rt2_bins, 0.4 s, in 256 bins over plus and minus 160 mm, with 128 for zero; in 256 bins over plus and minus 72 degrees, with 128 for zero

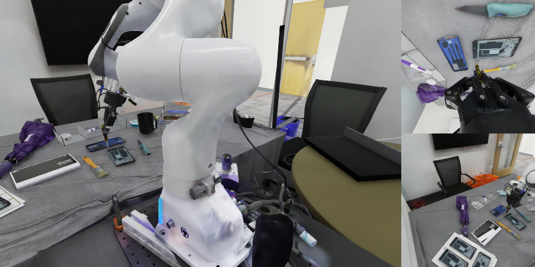R 578 22 106, 5 37 -93, -99 16 1, 18. Camera -315 224 433, 72 -58 -38, -63 -78 0

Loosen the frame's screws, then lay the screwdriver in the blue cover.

0 128 128 127 128 128 128 255
